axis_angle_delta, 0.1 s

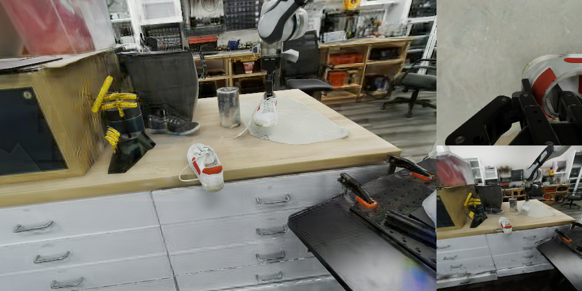R 674 -4 109, 1 -2 -100, -74 67 -2, 24. Camera -101 562 388, 82 -33 -47, -41 -91 -7

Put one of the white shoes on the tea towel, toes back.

position: 6.8 -2.5 -0.4; rotation: 0.08 0.05 1.00 17.8; gripper: 0.0
